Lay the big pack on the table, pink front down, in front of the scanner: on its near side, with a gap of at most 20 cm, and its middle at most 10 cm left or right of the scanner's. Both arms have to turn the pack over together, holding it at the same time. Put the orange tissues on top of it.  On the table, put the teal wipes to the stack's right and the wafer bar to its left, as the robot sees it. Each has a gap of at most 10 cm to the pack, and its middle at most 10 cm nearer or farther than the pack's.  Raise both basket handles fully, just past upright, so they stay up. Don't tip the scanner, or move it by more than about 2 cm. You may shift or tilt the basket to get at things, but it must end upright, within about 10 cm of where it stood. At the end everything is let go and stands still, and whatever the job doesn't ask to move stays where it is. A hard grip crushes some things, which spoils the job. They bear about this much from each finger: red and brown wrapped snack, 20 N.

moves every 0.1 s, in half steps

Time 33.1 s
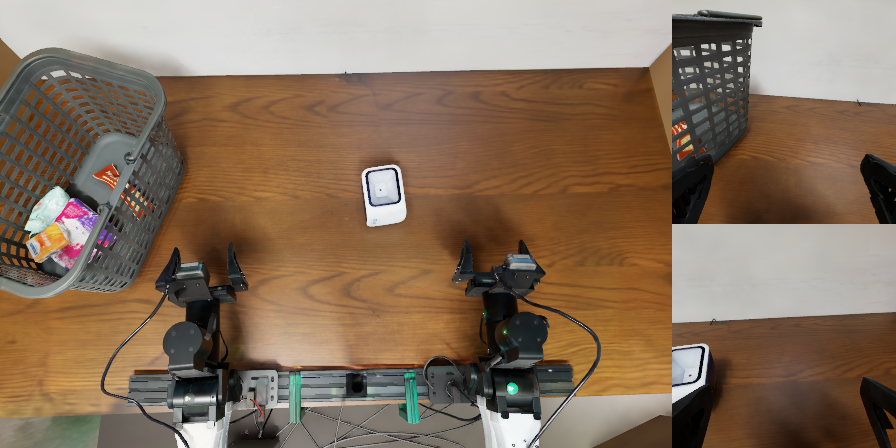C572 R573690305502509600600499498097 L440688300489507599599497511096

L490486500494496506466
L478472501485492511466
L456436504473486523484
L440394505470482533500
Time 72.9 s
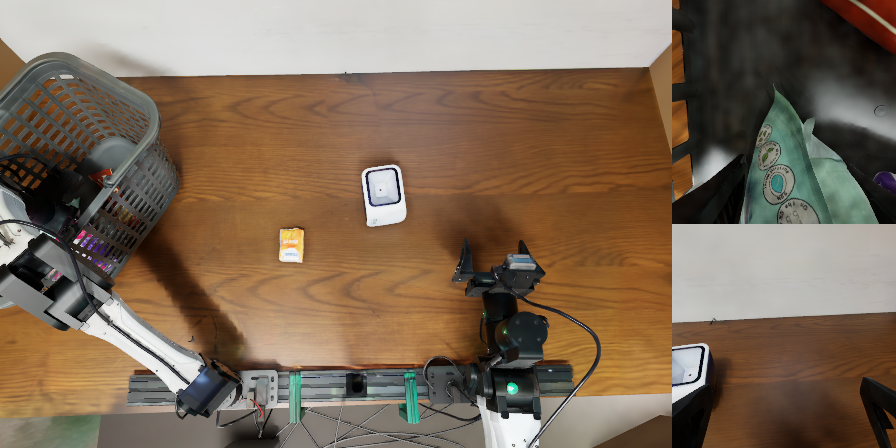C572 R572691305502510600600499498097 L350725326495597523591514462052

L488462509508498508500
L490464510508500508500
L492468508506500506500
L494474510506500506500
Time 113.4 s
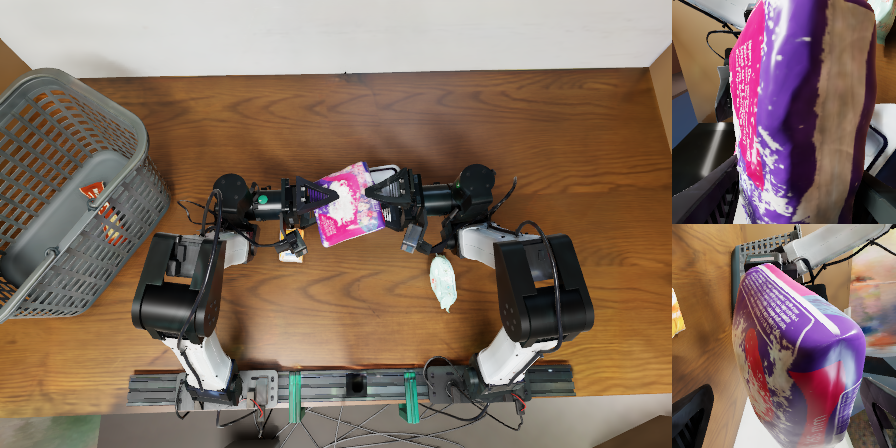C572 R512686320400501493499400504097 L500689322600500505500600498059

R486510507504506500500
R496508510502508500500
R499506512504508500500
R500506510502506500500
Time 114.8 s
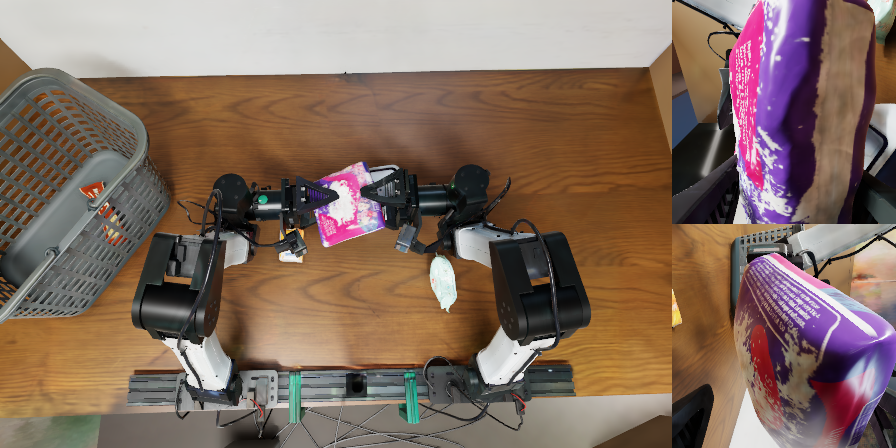C572 R511687322400501496499400501097 L500689322600500505500600498058

R500506498498500500495
R500508498498500500490
R502508498498500500490
R500510496500500500490
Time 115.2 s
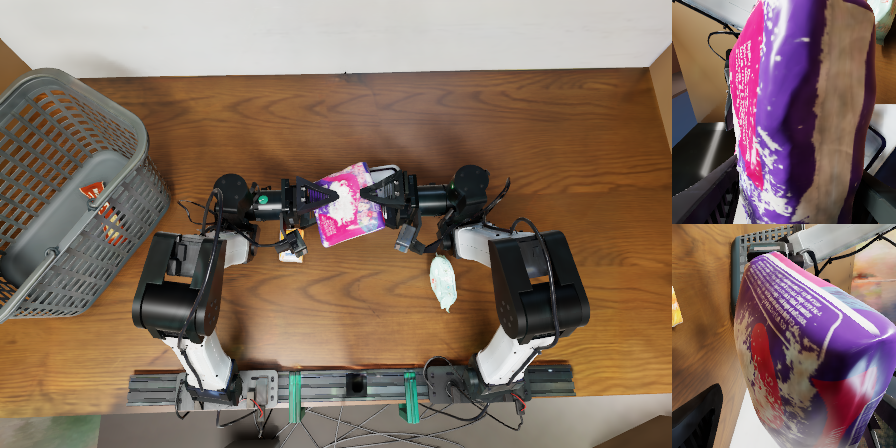C572 R511687322400501496499400501083 L500689322600500505500600497058

R500512496498498500490
R502512496496498500490 L500496500
R502514496494498500490 L500494500
R502514494492498500490 L500494500
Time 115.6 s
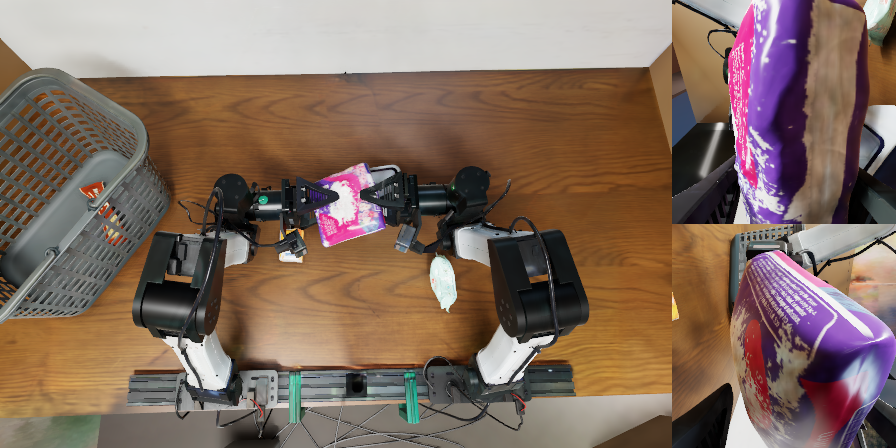C572 R511687322400500496500400497069 L500690322600500504500600497058

R500516494490498498490 L500494500
R500518494488498497490 L500494500
R502514494492498500490 L500494500
R500510494496498500490 L500494500502500500505
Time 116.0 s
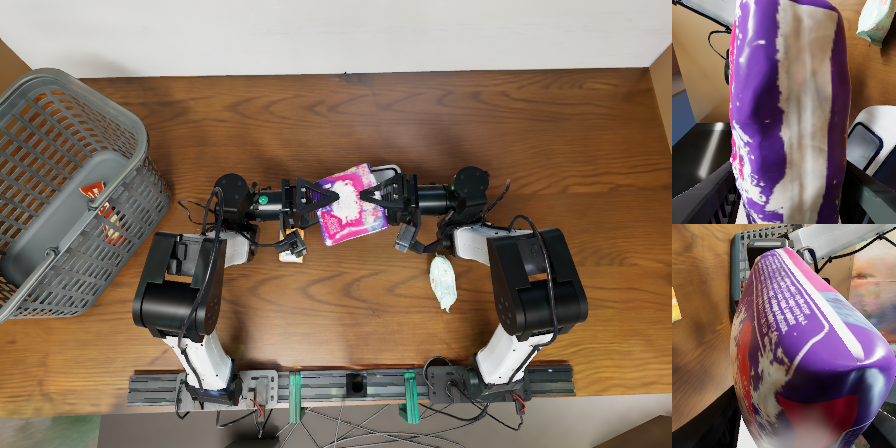C572 R511687322400500497500400500057 L500690322600500504500600497055

R500510494494498500490 L500494500
R500508494494498498490 L500494500502500500505
R500506492496498498490 L500492500
R500502492500498500490 L500490500506500500505
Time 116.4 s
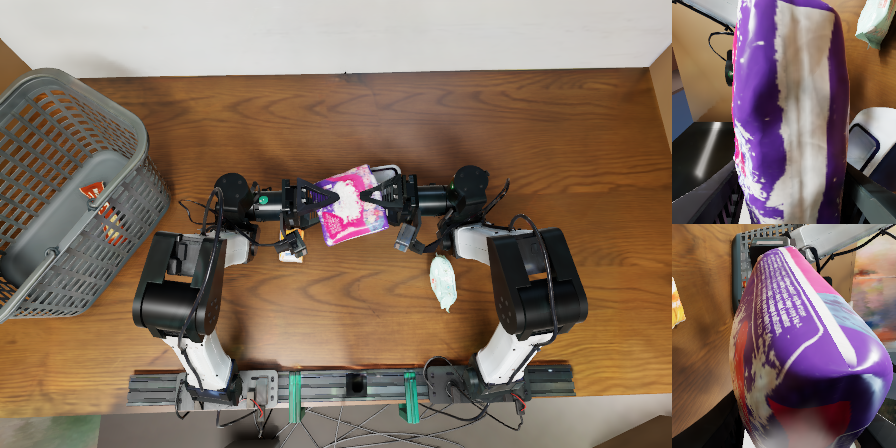C572 R511688323400501497499400502051 L500690322600501504499600495053

R498500492502498500490 L500490500506498500500
R498500492500498500490 L500490502506498500505
R498502492500498500495 L500492502
R498500492500498500495 L500492502
